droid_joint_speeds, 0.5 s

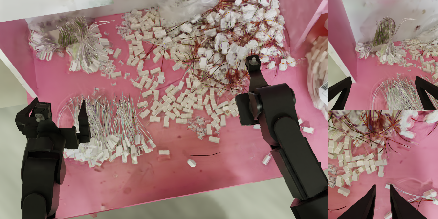R joints -25 23 30 -90 -28 -14 89, 461 -198 64, 22 4 -97, 23 -97 1, 21. L joints -4 -5 1 106 5 -1 -31, 442 225 118, 94 -2 -34, -2 -100 0, 99. Camera 117 -10 1053, 33 1 -95, 3 -100 0

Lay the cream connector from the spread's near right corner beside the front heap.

[-0.03, 0.06, 0.16, 0.03, -0.13, -0.12, -0.14, 0.78, 0.00, 0.00, 0.00, 0.00, 0.00, 0.00, 0.00, 0.01]
